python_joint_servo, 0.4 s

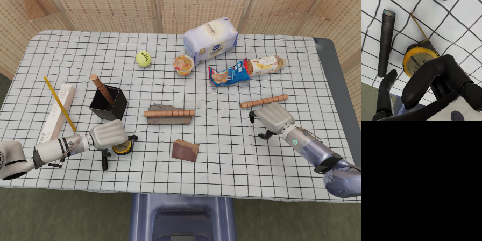R joints 40 -66 -1 -100 -61 48 -16, 369 -261 86, -10 25 -96, 93 36 0, 45, tips -9 87 125, -20 125 145, -22 77 84, -37 81 73, -51 82 59. L joints -48 -79 23 -67 107 65 -5, 308 229 45, -22 -14 -96, 54 -84 0, 95, tips 0 66 142, 12 153 148, 16 79 82, 31 83 70, 47 86 60. Camera 142 7 739, 36 1 -93, 1 -100 -1
right.servo_j([0.703, -1.154, -0.019, -1.749, -1.057, 0.831, -0.287])
right.gripper.move(0.045)
right.move_thumb(-0.009, 0.087, 0.125)
right.move_index(-0.020, 0.125, 0.145)
right.move_middle(-0.022, 0.077, 0.084)
right.move_ring(-0.037, 0.081, 0.073)
right.move_little(-0.051, 0.082, 0.059)
left.servo_j([-0.845, -1.378, 0.403, -1.166, 1.864, 1.141, -0.080])
left.gripper.move(0.095)
left.move_thumb(0.000, 0.066, 0.142)
left.move_index(0.012, 0.153, 0.148)
left.move_middle(0.016, 0.079, 0.082)
left.move_ring(0.031, 0.083, 0.070)
left.move_little(0.047, 0.086, 0.060)

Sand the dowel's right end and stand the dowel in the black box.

right.gripper.move(0.050)
right.move_thumb(-0.008, 0.087, 0.125)
left.servo_j([-0.883, -1.298, 0.296, -1.427, 1.620, 0.999, 0.034])
left.gripper.move(0.049)
left.move_thumb(-0.002, 0.083, 0.132)
left.move_index(0.015, 0.130, 0.149)
